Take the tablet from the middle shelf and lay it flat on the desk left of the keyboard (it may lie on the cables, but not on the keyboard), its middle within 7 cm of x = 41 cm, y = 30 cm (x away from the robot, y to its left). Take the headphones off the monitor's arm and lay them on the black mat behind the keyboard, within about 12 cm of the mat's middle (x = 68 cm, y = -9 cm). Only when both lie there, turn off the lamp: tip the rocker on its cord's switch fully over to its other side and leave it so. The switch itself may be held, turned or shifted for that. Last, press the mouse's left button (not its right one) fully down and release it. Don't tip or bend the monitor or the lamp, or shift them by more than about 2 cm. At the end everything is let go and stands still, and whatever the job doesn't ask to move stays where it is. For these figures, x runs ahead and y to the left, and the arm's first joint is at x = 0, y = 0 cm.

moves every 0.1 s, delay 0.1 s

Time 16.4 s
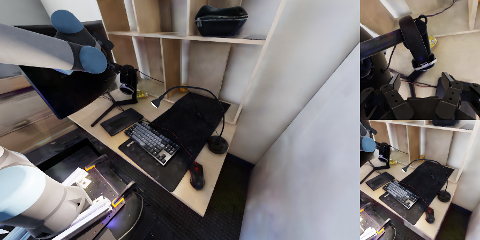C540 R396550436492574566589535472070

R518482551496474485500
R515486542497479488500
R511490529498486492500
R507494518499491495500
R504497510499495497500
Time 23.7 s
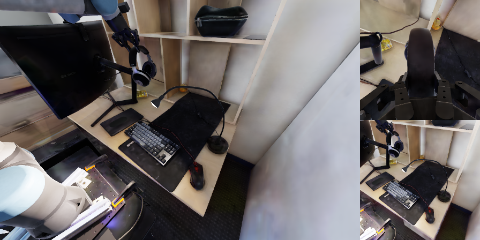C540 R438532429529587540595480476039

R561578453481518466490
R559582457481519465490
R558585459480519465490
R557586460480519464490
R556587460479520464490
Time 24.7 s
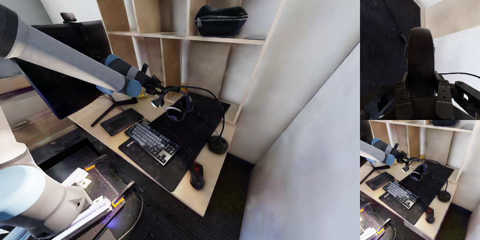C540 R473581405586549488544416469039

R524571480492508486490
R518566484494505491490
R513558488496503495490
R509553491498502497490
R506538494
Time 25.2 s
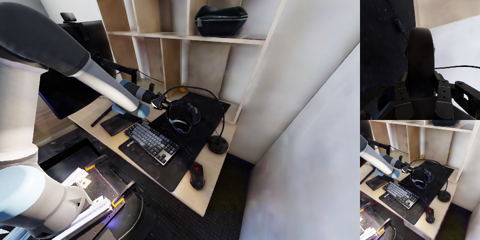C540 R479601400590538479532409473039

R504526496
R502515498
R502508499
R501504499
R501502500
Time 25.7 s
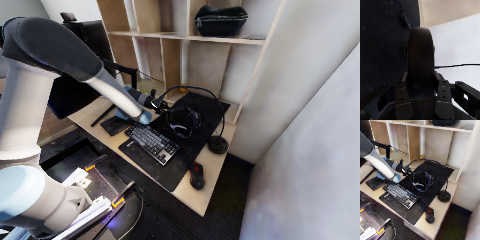C540 R480607399590537479531409473039

hold
hold
hold
hold
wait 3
R498508501501500501524
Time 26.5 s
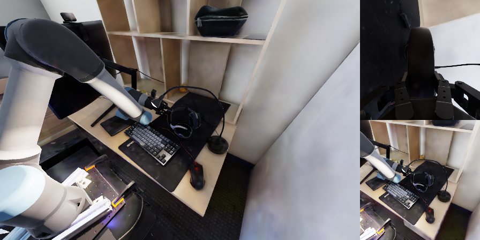C540 R480607399590537478531409473039

R496515503501500502524
R494523505502500503524
R492528507503500504524
R490532508504500505521
R489534509504499505506
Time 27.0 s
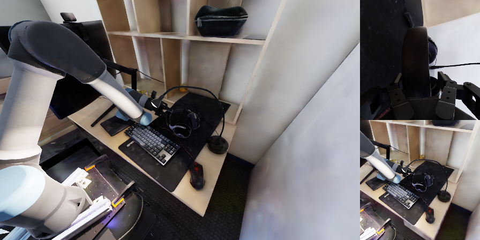C540 R479612400589539479533410471063

R488534509504499505500
R486534509504499505500
R478528510503499504500
R471521510502500504500
R463511511
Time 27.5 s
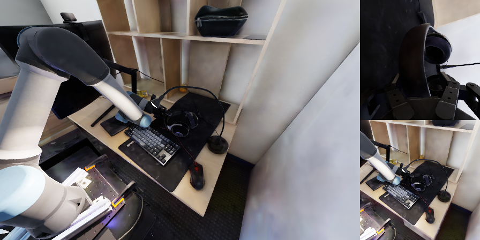C540 R475621403588544481537413468063

R458503510
R463483508
R470466506
R479455504
R486450502
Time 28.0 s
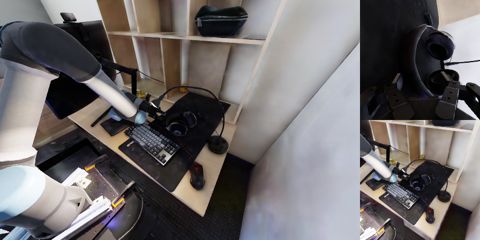C540 R465618406587546480538413467063

R491461501
R495472500
R496484499
R497491499
R498495499
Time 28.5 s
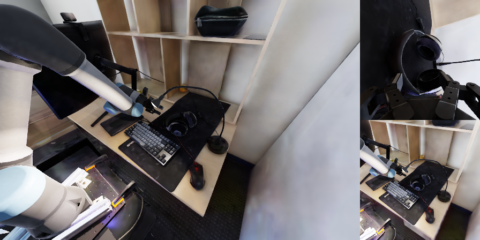C540 R464609406587546480538413467063

R498497499
R498498499
R498499499
hold
hold
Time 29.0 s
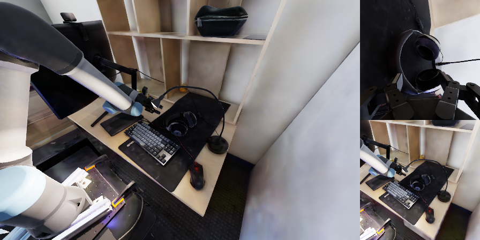C540 R463608406587546481538413467063

hold
hold
hold
R504499502503503499473
R508498503507507498473
R515495505513514497473
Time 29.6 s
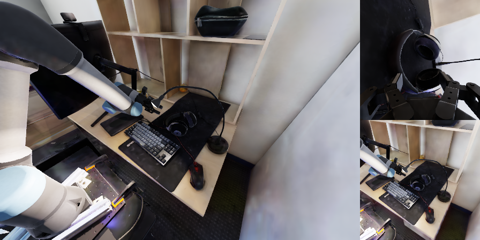C540 R463608406587546480538414466063

R521493507518519496490
R527490508524526495486
R532487510528531493500
R534485510531535493500
R536484511533537492500
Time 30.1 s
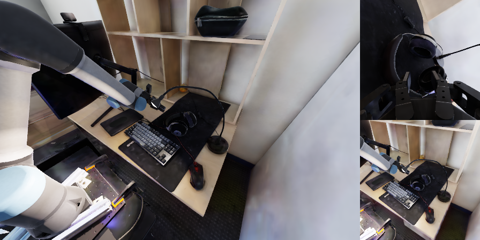C540 R470606408583547470523423440036

R536484511535538492500
R536484511535539492500
R536484511536539492500
R536485511535540492500
R536486511535540492500
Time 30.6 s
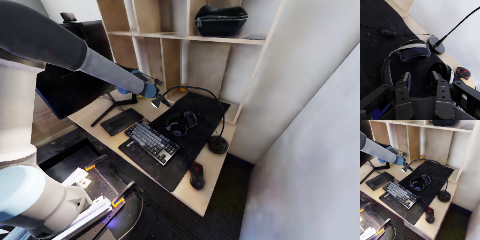C540 R480601412572555458488450414036

R537488511535540492500
R539492513535539491500
R542496515534539490500
R548506519533539488500
R553515522532540485500
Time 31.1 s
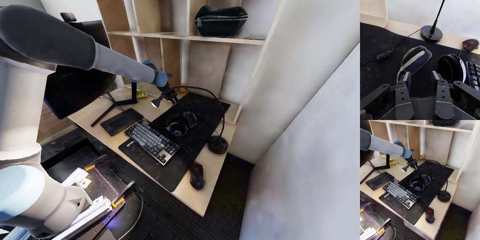C540 R491598416560565453449485415036

R558529526529539483500
R562539529526538481500
R559544529521534481500
R556547527517531481500
R547542523513525484500
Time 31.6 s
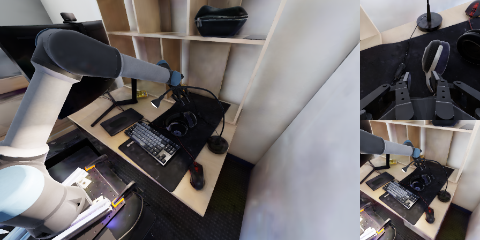C540 R508606424553569450421519441036

R539537518510521487500
R527527512507514491500
R518519507504509494500
R511512503502505497500
R507508501
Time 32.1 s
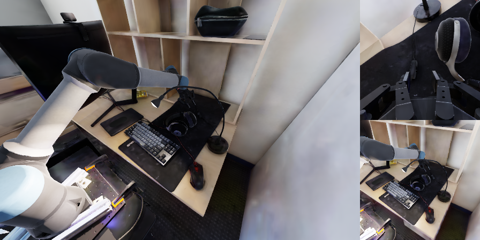C540 R516614429552567448415532457036

R505506500
R503505499
R503504499
R502503499
R501502499
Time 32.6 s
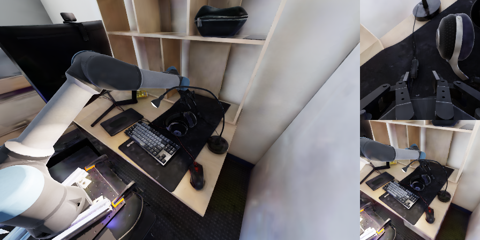C540 R518615429552567447415533459036

hold
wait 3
R507505499
R514511497
R522519495
R529524493
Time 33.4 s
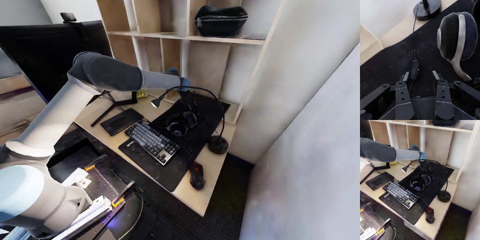C540 R520617428552567447415532458036

R530527491
R530527489
R526526488
R523524487
R516518490
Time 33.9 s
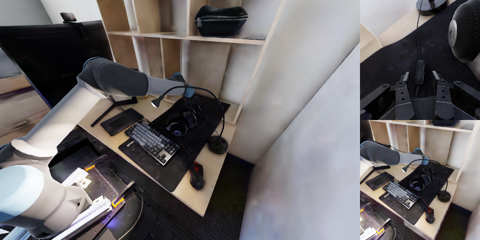C540 R528625425552567447415533458036

R510513493
R506508495
R503505497
R501503498
R500502499
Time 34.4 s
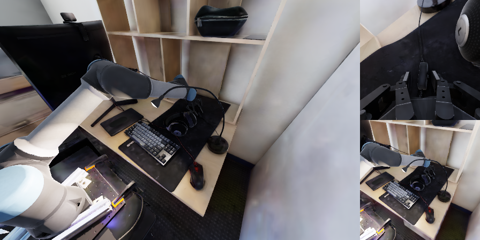C540 R531628423552567447415533458036

hold
hold
hold
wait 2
R499500500500500500464
R499500500500500500464
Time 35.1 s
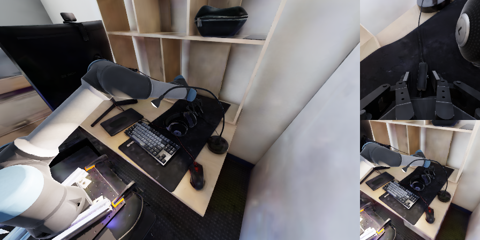C540 R531628423552567447415533458036

R500500500500500500464
R500499501
R500499501500500500477
R500499501500500500485
R500499501500500500485
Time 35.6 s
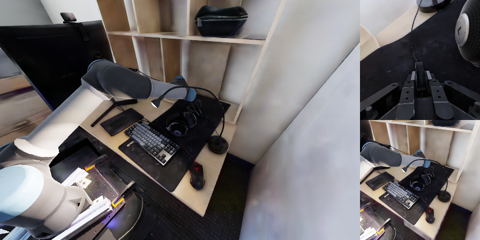C540 R531628423552567447415532458016

R500499501500500500485
hold
hold
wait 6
R500500500500500500521
R500500500500500500521
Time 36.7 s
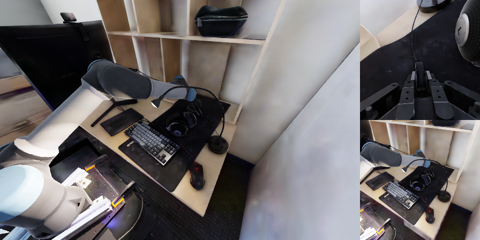C540 R531628423552567447415532458016

R495492504500500500521
R490484507500500500521
R480472511500500500515
R472461513
R469457514
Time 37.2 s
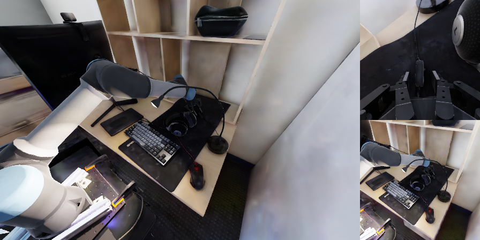C540 R527626425551567446415532458036

R468456513
R476466509
R483475505
R490484503
R495489501
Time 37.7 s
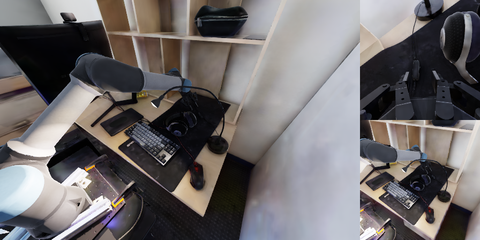C540 R520617428552567446415532458036

R497492500
R499493500
R499494500
R500496500
R500498500
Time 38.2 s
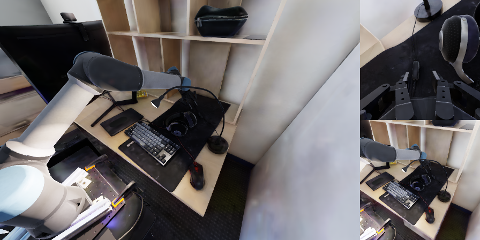C540 R519615428552567447415532458036

hold
hold
hold
hold
R494497496499497502514
R488494492497495504514
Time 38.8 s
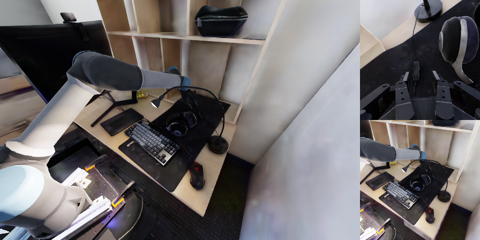C540 R519614428552567447415532458036

R476487484495490507514
R467481479493486510514
R454474470491481513500
R445469462489478516500
R438469451487476515500
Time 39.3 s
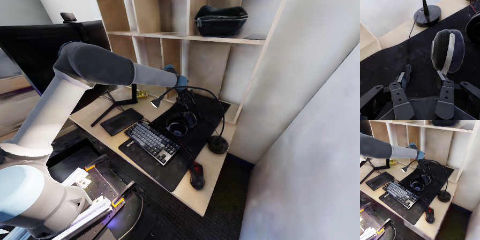C540 R510609422552569449419521446050

R434470441486475513500
R435477431486477509500
R437483423486479505500
R443491417487482499500
R447497412488484495500
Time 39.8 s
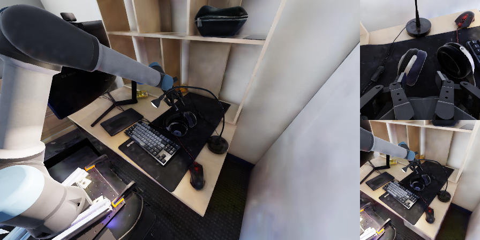C540 R491602403556567452433503426050

R456502408490486492500
R463506404491488491500
R477509401492491492500
R489511399494493493500
R506513399495496495500
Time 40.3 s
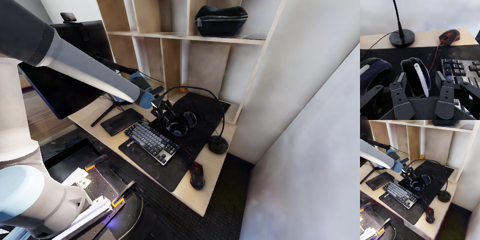C540 R480604375567558454443501418050

R519514400497498497500
R533515404499500499500
R543515408500501501500
R549516414501502502500
R551517418501503503500
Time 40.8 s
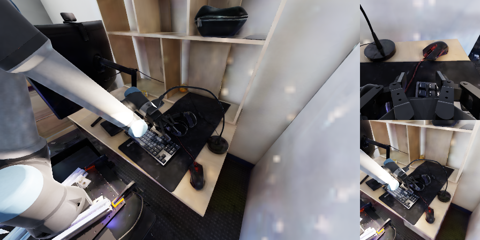C540 R488608347569556454444500417050

R546516430501503503500
R541514440501503503500
R528511458501502502500
R518508473
R510506485
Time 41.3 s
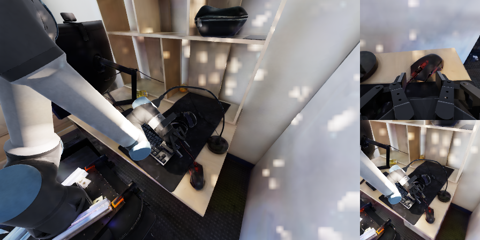C540 R500611330566558453442500418050

R505505492
R502504496
R501504498
R500503499
hold
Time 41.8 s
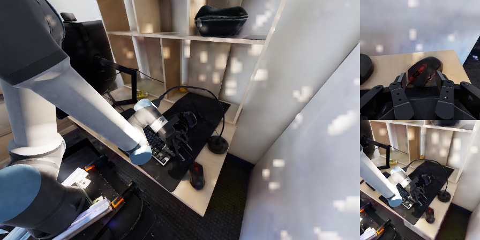C540 R502612327566559453442500419050

hold
hold
hold
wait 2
R505507497500500500460
R511515493500500500460
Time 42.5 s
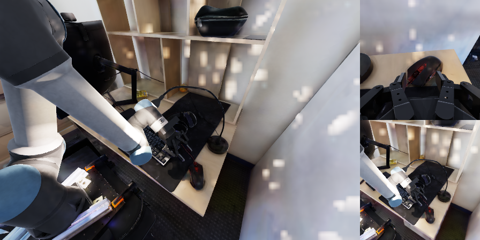C540 R502613327566559453442500419050

R518524489500500500460
R524530487
R521531488500500500463
R517531491500500500476
R512526494500500500490
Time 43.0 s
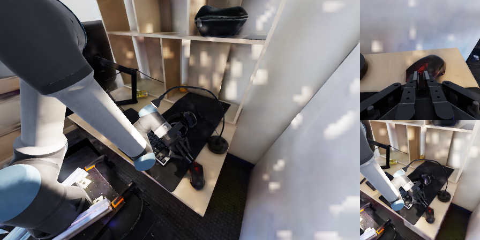C540 R507620323565559453442499419010

R508520497500500500490
R505515498
R504510499
R503508499
R503506500
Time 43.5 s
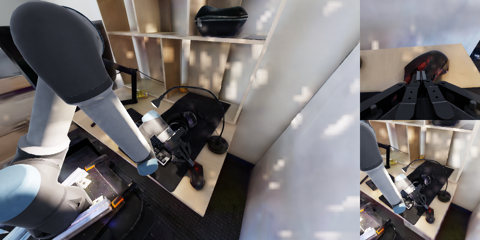C540 R508626323565559453442499419001

R503506500
R503505500
R502504500
R502504500
R501504500
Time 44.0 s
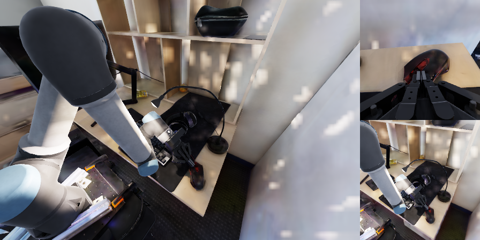C540 R508626323566559453442500419001

R501504500
R501504500
R501504500
R501504500
R501504500
R501504500
R501504500
R500504500
R500504500
R500504500
R500499500
R500494500
R500489500
R501484500
R501486500
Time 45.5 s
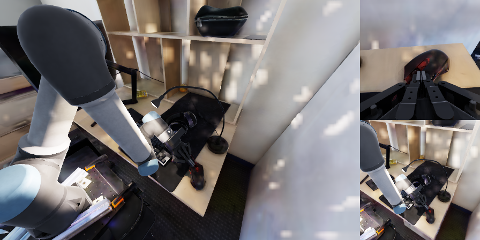C540 R508625323565559453442499419001

R501489500
R501492499
R501495499
R501496499
R501497500
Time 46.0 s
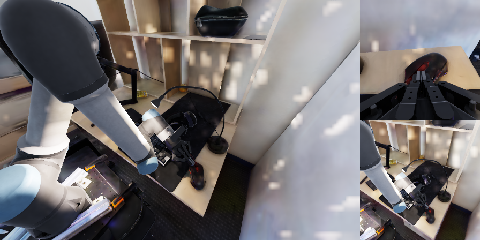C540 R508623323565559453442499419001

R501498500
hold
hold
hold
hold
R495493503500500499540
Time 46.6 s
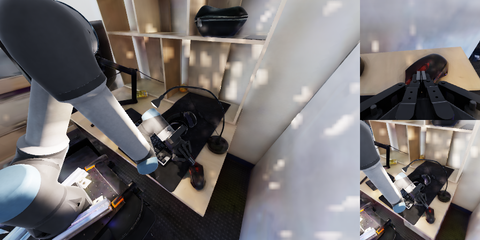C540 R509622323565559453442500419001

R491486507500500499540
R485478510500500500540
R482473513500500500540
R480471514500500500540
R479470515500500500540
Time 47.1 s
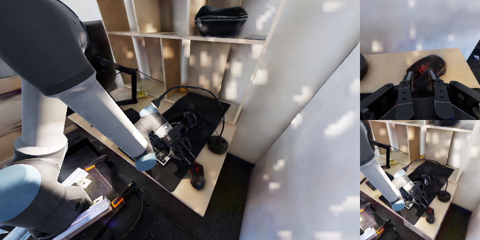C540 R505617325566559453442500419041

R483477511500500500540
R488484508500500500540
R493491505500500500534
R496495503500500500521
R498498501500500500507
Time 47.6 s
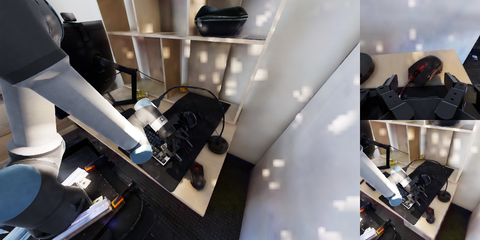C540 R502612328566559453442500419081

R498499501
hold
hold
hold
hold
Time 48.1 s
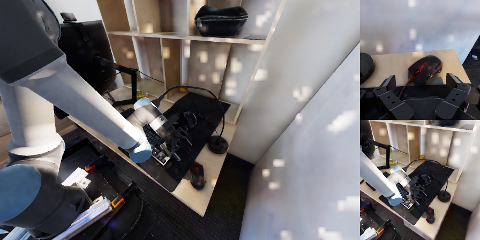C540 R501611328566559453442500419085

hold
hold
hold
hold
hold
